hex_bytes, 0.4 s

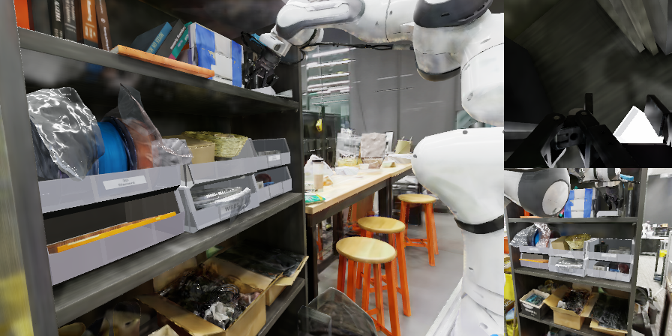R 8 -205 998, -54 75 38, 83 41 39, 54. Camera 624, -1 11 99, 100 5 0

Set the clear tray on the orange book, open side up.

79A7F785C8087FF806626
